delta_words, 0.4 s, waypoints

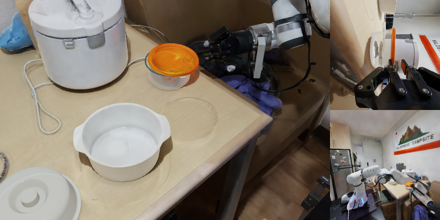R 111 678 911, -96 7 -25, -7 -100 -3, 28. Camera 758, 0 72 70, 100 0 0

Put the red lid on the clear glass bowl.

R left 13 up 8 near 8 tipnear 1 open 1
